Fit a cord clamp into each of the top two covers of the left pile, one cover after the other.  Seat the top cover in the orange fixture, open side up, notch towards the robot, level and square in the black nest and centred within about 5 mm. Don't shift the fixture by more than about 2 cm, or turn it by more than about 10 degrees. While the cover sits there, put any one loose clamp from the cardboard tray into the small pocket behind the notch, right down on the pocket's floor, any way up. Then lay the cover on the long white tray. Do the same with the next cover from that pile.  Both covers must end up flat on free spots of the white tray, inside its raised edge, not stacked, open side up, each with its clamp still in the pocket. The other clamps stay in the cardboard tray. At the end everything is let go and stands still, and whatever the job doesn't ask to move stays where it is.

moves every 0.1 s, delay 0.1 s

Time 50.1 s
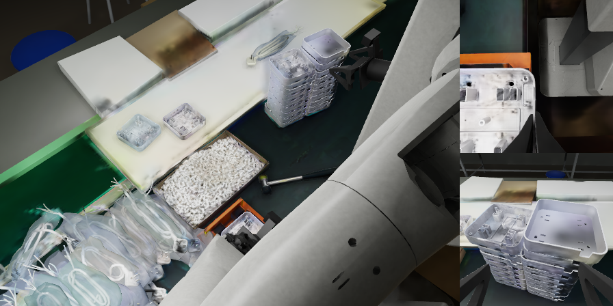C555 R576686460433535565570500572089e685664343 L521739345538584538570501429002e483616250

L496503503
L497502504
L495502505
L494502506501500499499
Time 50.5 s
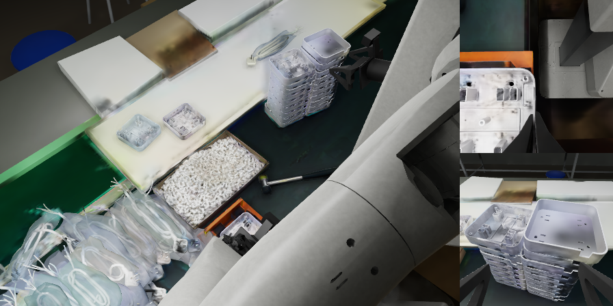C555 R576686460433535565570500572089e685664343 L521741346539584538570500429002e483617251

L495502505
L497502503
L498503502
L498505502
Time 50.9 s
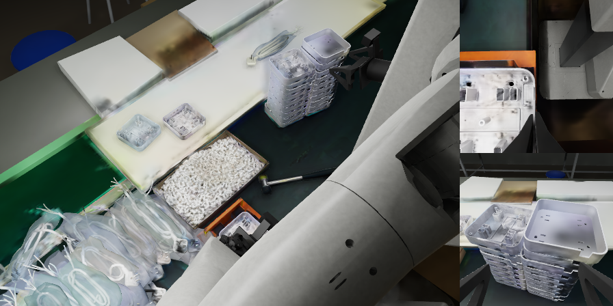C555 R576686460433535565570500572089e685664343 L520742346540583539570500428002e483618251

L497507502
L497508502
L497506502
L497504502
